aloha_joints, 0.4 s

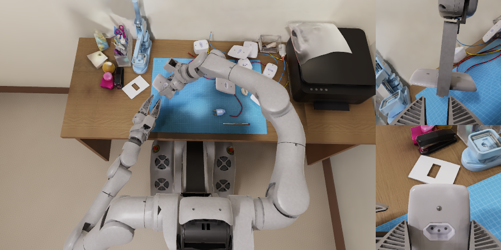R joints 10 -11 -109 -66 89 -41 20, 597 153 113, 15 52 -84, 91 -40 -9, 84. L joints 121 39 0 -129 -3 11 2, 523 198 117, 93 -28 -22, -35 -81 -46, 31. Camera -15 55 1252, 34 -1 -94, 1 -100 2
[2.118, 0.672, 0.003, -2.254, -0.048, 0.194, 0.040, 0.26, 0.166, -0.191, -1.910, -1.145, 1.558, -0.709, 0.346, 0.70]

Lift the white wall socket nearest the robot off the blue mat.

[2.082, 0.724, 0.028, -2.232, 0.020, 0.216, 0.034, 0.27, 0.163, -0.190, -1.906, -1.143, 1.560, -0.704, 0.349, 0.65]
